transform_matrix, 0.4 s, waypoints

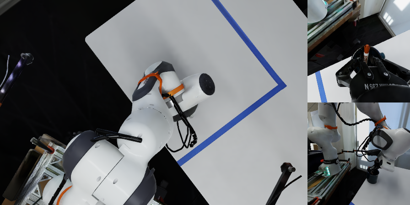R 374 -2 79, -36 38 -85, 74 67 -1, 32. Camera 264 -68 1533, 9 4 -100, 49 -87 1
matrix: -0.567 0.743 -0.356 0.374 0.636 0.670 0.383 -0.002 0.523 -0.009 -0.852 0.079; gripper: 0.032

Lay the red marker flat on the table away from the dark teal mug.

matrix: -0.578 0.738 -0.349 0.372 0.635 0.675 0.377 -0.001 0.513 -0.004 -0.858 0.080; gripper: 0.033
